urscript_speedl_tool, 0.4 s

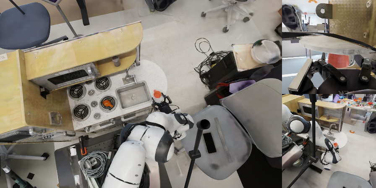R 121 1049 310, -46 12 88, -89 0 -46, 78. Camera 1070, 0 96 29, 100 0 0

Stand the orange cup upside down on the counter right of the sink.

speedl(in_tool([0.000, 0.001, -0.001, 0.01, -0.08, 0.01]), a=5)
rq_move(28)
